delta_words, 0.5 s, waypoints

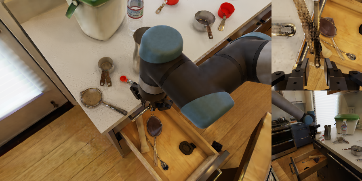R 45 525 217, 0 100 0, 87 0 -49, 22. Camera 552, 0 89 46, 100 0 0

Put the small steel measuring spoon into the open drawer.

R down 9 tipaway 0
